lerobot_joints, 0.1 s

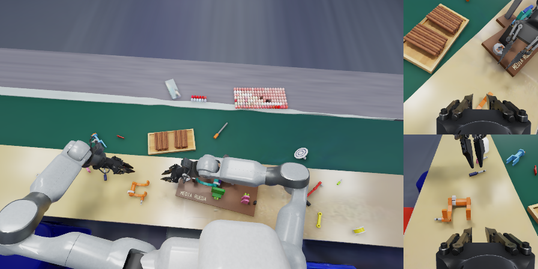R joints 16 70 -72 94 76 -27 -10, 378 253 109, -4 75 -66, 99 -4 -10, 27. L joints 89 22 -27 -87 -70 13 61, 388 398 163, 9 -58 -81, -78 -55 31, 27. Camera 69 37 1256, 44 2 -90, 8 -100 1
{"right_j1.pos": 15.6, "right_j2.pos": 70.4, "right_j3.pos": -72.3, "right_j4.pos": 94.4, "right_j5.pos": 75.6, "right_j6.pos": -26.9, "right_j7.pos": -10.2, "right_grip.pos": 30, "left_j1.pos": 88.9, "left_j2.pos": 22.2, "left_j3.pos": -26.5, "left_j4.pos": -87.4, "left_j5.pos": -69.7, "left_j6.pos": 13.5, "left_j7.pos": 60.9, "left_grip.pos": 30}

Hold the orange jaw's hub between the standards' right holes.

{"right_j1.pos": 13.6, "right_j2.pos": 77.7, "right_j3.pos": -73.5, "right_j4.pos": 90.1, "right_j5.pos": 76.4, "right_j6.pos": -25.9, "right_j7.pos": -7.4, "right_grip.pos": 30, "left_j1.pos": 88.9, "left_j2.pos": 22.2, "left_j3.pos": -26.5, "left_j4.pos": -87.4, "left_j5.pos": -69.7, "left_j6.pos": 13.5, "left_j7.pos": 60.9, "left_grip.pos": 31}
